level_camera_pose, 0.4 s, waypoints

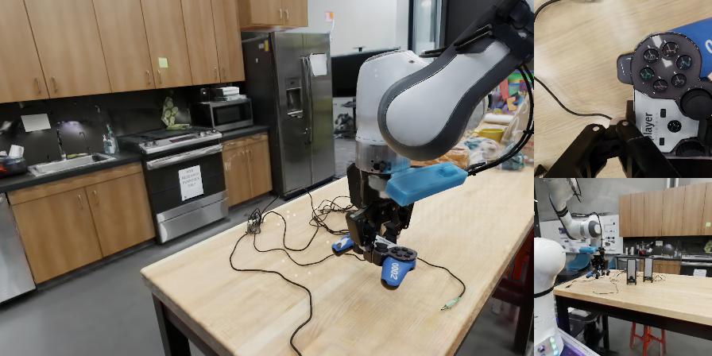R 182 329 542, 1 100 2, -89 2 -45, 51. Camera 413, -2 30 95, 100 8 0
R546582385501600502411502455051

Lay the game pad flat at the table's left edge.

R502586382500600500410500456011
